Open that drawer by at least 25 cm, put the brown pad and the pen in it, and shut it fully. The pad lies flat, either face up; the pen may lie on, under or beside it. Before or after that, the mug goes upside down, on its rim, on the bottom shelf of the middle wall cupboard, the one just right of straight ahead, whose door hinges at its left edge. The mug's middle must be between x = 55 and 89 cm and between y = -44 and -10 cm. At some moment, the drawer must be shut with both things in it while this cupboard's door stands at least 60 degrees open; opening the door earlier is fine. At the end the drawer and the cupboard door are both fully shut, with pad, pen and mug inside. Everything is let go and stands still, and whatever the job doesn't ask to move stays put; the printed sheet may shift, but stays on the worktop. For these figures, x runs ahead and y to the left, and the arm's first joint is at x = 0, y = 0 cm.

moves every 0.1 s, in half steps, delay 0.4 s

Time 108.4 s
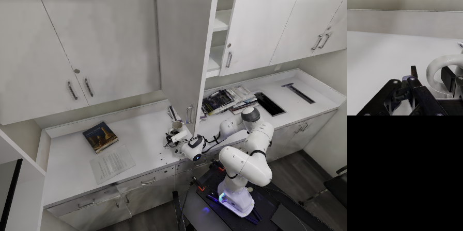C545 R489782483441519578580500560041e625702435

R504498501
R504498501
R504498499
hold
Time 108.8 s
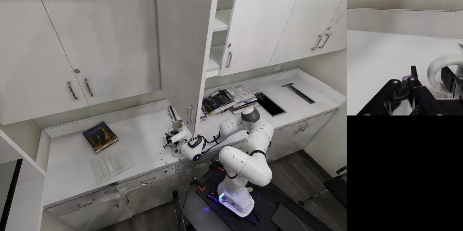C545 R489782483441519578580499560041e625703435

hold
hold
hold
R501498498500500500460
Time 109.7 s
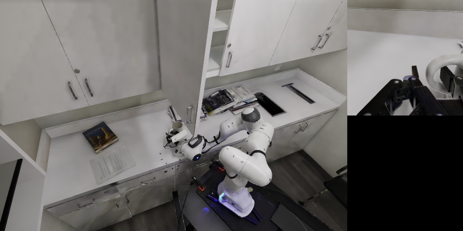C545 R490782483441520579580499560034e626703435

R500502498499500502484
R500502498499500502484
hold
hold
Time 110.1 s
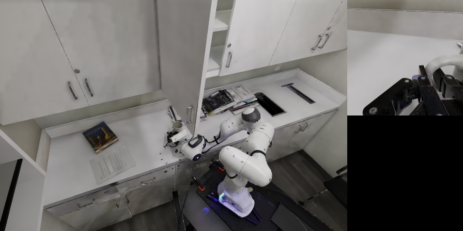C545 R490781483441519579580499560017e626703435

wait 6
R500496498
R501492496
R506476490
R510458483
R523434478503498495490
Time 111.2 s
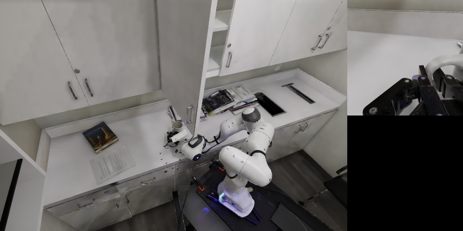C545 R490781483441519579580500560017e626703435

R537414474506496492490
R555388480515488484490
R568370485523480476490e581382430
R582360492532474465490e583352411
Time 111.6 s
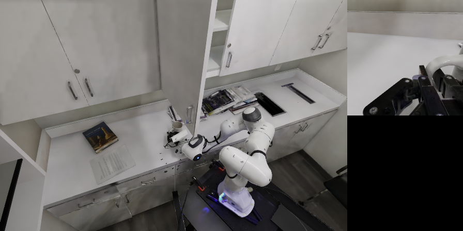C545 R490780481441519578580502560016e627701434

R592358495537470458490
R598360496540470453490
R596362496541470450490
R596366494543470448490
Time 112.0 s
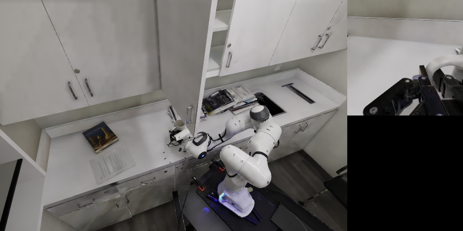C545 R496768478437520575577500564016e635692428

R594370495542472446490e491312350
R594372497544474444490e476324341
R595374499544476444490
R593380499541480442490
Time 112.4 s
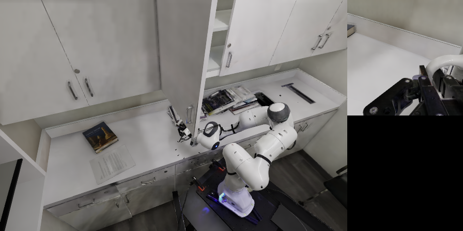C545 R508752478431520570568483571016e646675415

R590380504542484444490e466402348
R585378509542486446490e464422357
R582376512543488448490
R578376515543492448490
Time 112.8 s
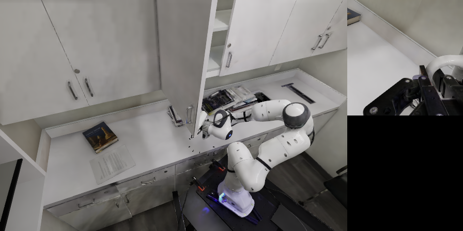C545 R524732477428527564550456575016e647652391

R573374519543494450490
R568370524547494449490
R567368526549494448490
R561368530549496448490e452474409
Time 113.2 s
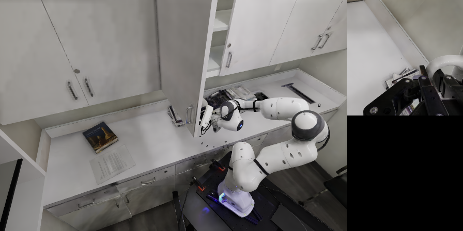C545 R536718475431536563532436570016e643640371

R558370533550496446490e445474415
R552374534548498447490
R548378535547500449490
R543382539547500449490
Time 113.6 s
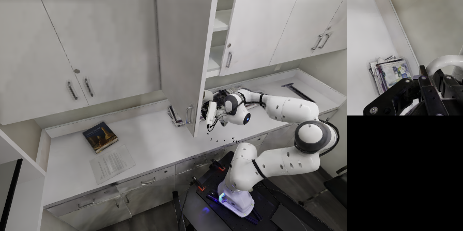C545 R545706475439541568515422561016e638636357

R541382541548500447490
R540384544550498446490
R538384546550498446490
R535384549550498446490
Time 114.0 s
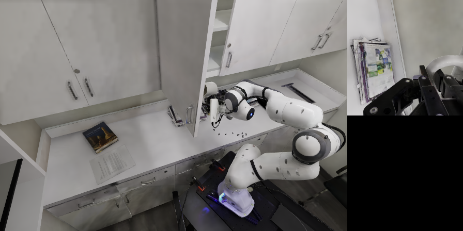C545 R552694477448541574497412547016e631632346

R532382552552498446490
R528382555552496446490
R524384556552496446490
R522386556552496446490e400486472
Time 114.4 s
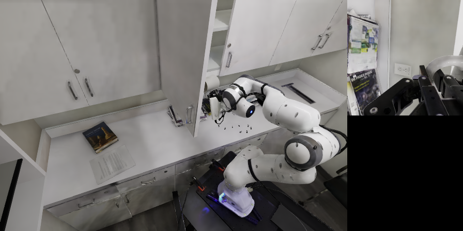C545 R557685480457539581478408532016e620629339

R521386557552496446490e399488474
R519386557552494444490
R517386558550494444490
R514386556550494444490
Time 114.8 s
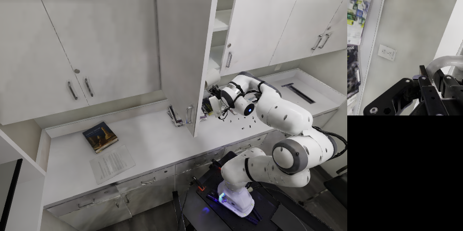C545 R561678485464534587461410519016e610627335

R512386557552492444490
R510388555552492444490
R508390556552492444490
R507392554550492446490e440496515
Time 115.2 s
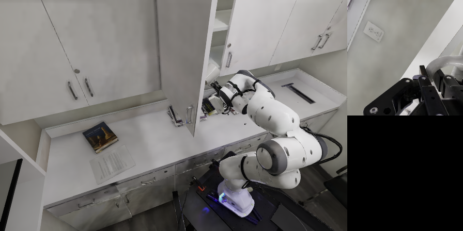C545 R565669492469524592440420501016e596625333

R505394552550492446490e447496518
R503396551550492446490
R500398549552490446490
R497400546552488446490
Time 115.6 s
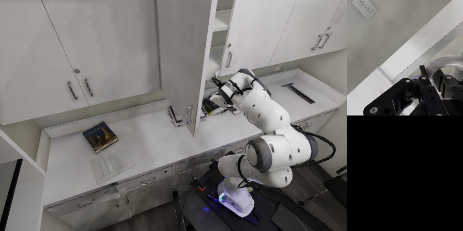C545 R567663499470514594425436485015e588624334

R497404544553488447490
R495408538553486447490
R495412536550486446490
R493418531549486450490
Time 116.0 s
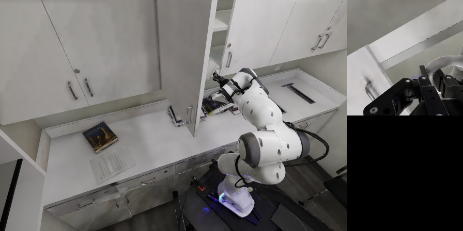C545 R568657505467504594415456472015e583623338

R494420526546486453490
R495424520540490461490
R496428516533492469490
R495428512529496476490
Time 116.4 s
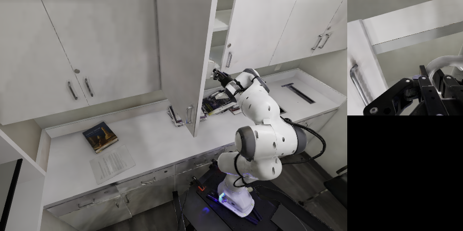C545 R568653510460494592411479460015e582621342

R494430508524496482490
R493432506523498484490
R495432503521498484490
R497432503521498484490
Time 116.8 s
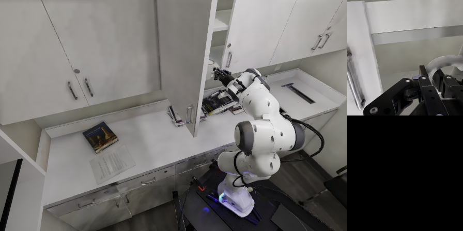C545 R568652512455490589411494454015e582621346

R499442502517500487490
R498460500511500493490
R497482497505500497490
R497496495
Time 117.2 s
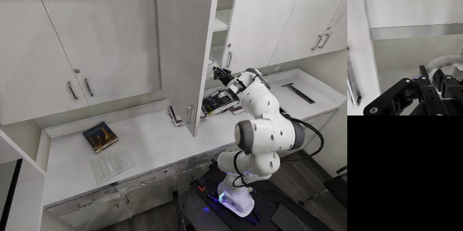C545 R568649513453487588412499453015e582620347

R499502494
R499504494
R499504494
R499504494
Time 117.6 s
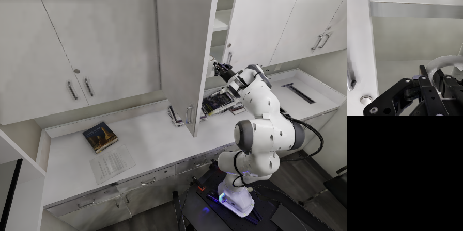C545 R568643514453484587412506453015e582620347

R499504494
R499504494
R499504496
hold
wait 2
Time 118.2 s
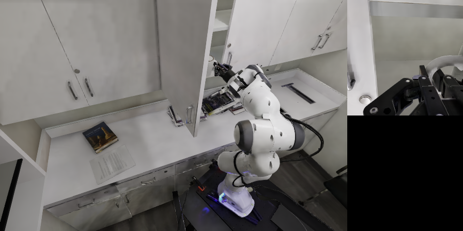C545 R568643513453484587412506453015e582620347

hold
hold
R493498514
R486498528
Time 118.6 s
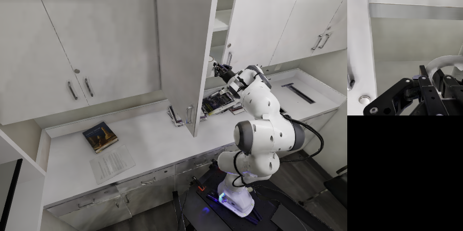C545 R568643513453484587412506453015e582621346

R473500554
R463500582
R462502596
R462506611
R464508618500506498490
R462508621500506498490
R472508600500506498490
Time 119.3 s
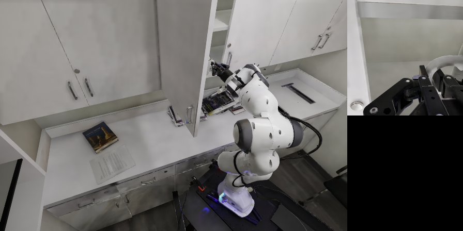C545 R563643516451484586413506451015e582620350

R476510593500506498490
R480512583500508498490
R480512575500508498490
R478512569500506498490
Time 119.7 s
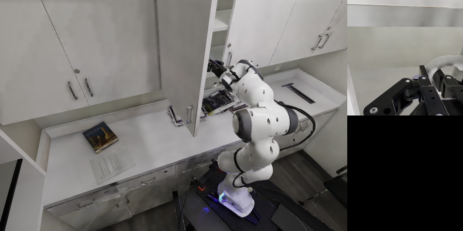C545 R557643527450484585413505450015e583619361

R480512561500506498490
R484516551500506498490
R488520544498506499490
R489524538497506497490
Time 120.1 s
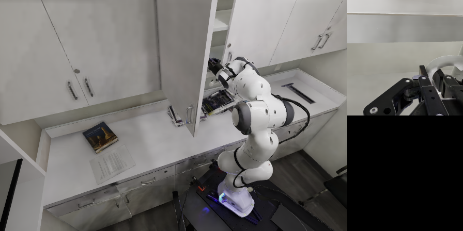C545 R554644535451483586413505451016e584619370

R488524536497506497490
R489520532499504496490
R488522528
R490522525
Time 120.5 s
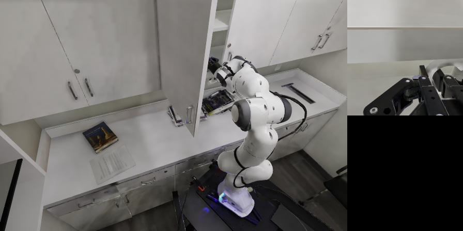C545 R552645540451483586413505451016e585620375

R489518523
R491514521
R491510521
R490508519
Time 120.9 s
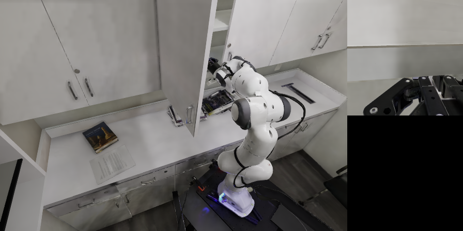C545 R551647542451484586413505451016e586620377

R490508519
R490508519
R492510518
R497508513
R502504510
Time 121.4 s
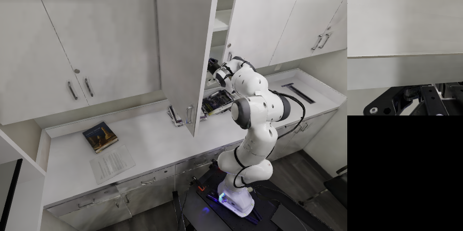C545 R551648542451484586413505451016e586620378

R505500503
R504498499
R503498497
R501498496
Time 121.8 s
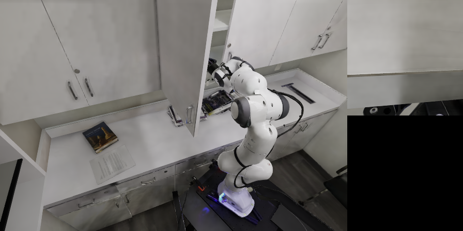C545 R550649544452484586412506452016e586621380

R499500496
R499500494
R499500494
R501500496
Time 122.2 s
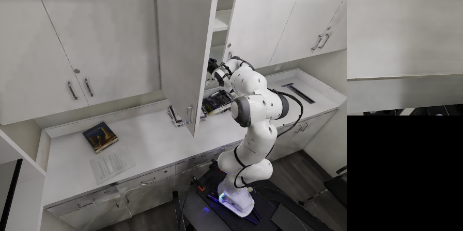C545 R550649545452484587412506453016e586621381

R501500496
R501500496
R501500496500500500525
R501500496500500500525
R501500496500500500525
R499504496500500500516
R500512498498500499507
R500514498
R500512498
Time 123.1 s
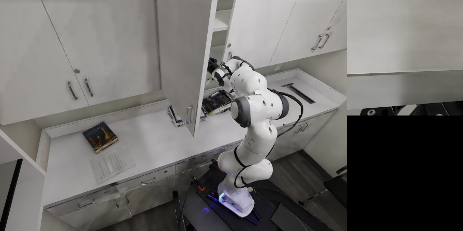C545 R550648545453484587412506453029e586621381

R500512498
R500510500
R498508500
R498504500
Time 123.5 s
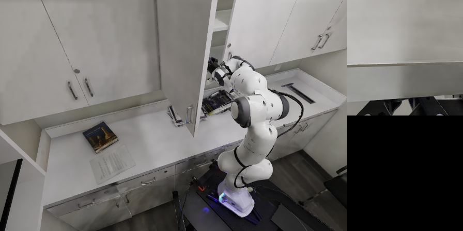C545 R550647545453483587412506453041e586621380

hold
R501502496
R504502491
R513504476
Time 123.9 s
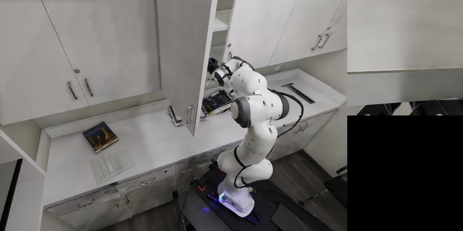C545 R550649545453484587412506453041e586621380

R521504460
R534500438
R541496419
R546492406
R546490398
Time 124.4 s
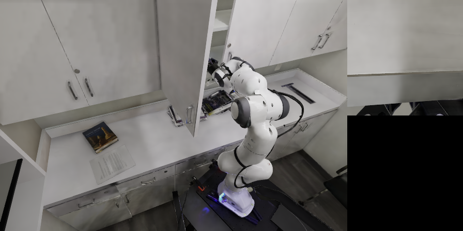C545 R551650544453485587412506453041e586621380

R541490403
R537490410
R529492420503494503500
R524492432503494503500
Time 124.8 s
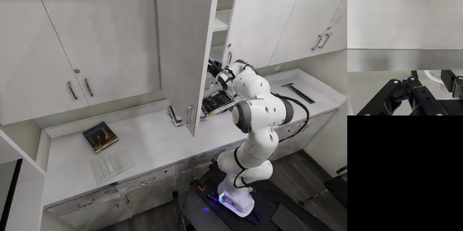C545 R557650535454486588411506455041e585619371

R519494444500494502500
R515494455
R512492464
R509492469
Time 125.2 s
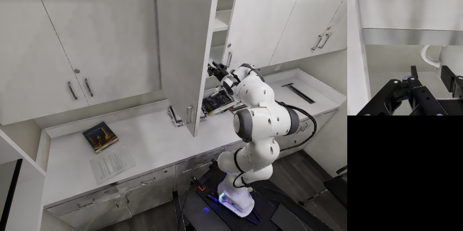C545 R563649524455485588411506455041e584619359

R510494473
R508494473
R510494475
R507492478
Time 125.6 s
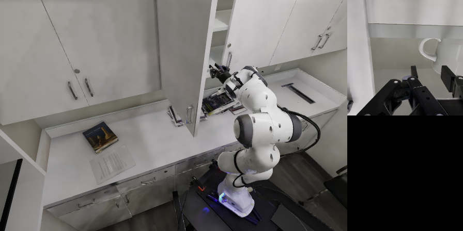C545 R565649518455486588411506455041e583619353

R504492483
R501492487
R500494492
R500494494
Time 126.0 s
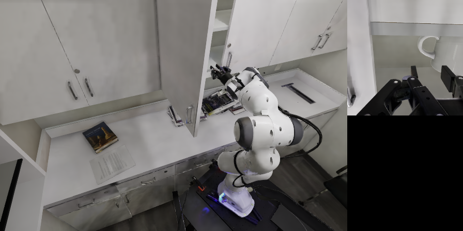C545 R567649516454486588411506455041e582620350

R501496498
hold
hold
hold
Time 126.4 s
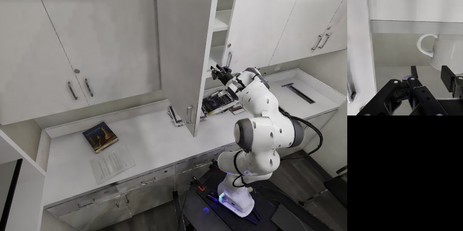C545 R567649514454485587411506454041e582620349

hold
hold
R498494490499502502500
R496488483497502505500
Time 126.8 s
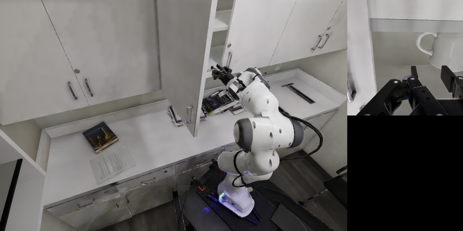C545 R567648514453485587412506453041e582620348

R491474457490504511500
R485462434485506516500
R481456416481506521500
R475452403481506523500
R477454403481506523500
R479458402482502525500
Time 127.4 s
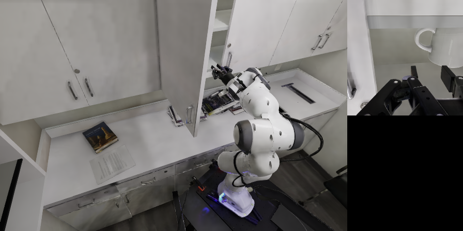C545 R567646512453485587412501453041e581621345

R480460404482500527500
R483464407485498529500
R485462409485494531500
R485460409487490532500
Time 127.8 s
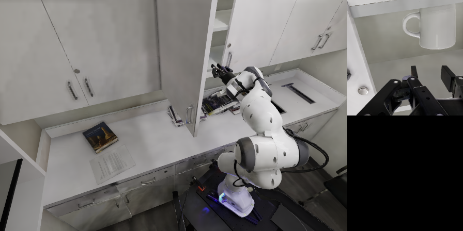C545 R564639500457487589412487455041e580626331

R486462413487488532500
R484456405486484534495
R482452397485478539495
R482450397485472539492
